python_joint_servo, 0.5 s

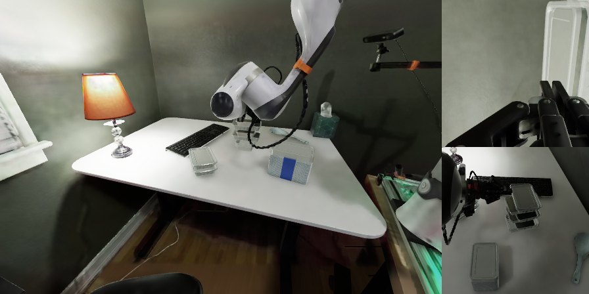R joints -18 27 21 -118 -95 99 51, 601 -224 230, 16 -96 -23, -4 22 -97, 7. Camera 323 506 414, 43 -78 -45, -87 -48 0
arm.servo_j([-0.308, 0.465, 0.358, -2.053, -1.657, 1.721, 0.896])
arm.gripper.move(0.007)

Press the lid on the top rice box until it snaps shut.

arm.servo_j([-0.519, 0.344, 0.363, -2.013, -1.430, 2.127, 0.600])
arm.gripper.move(0.000)
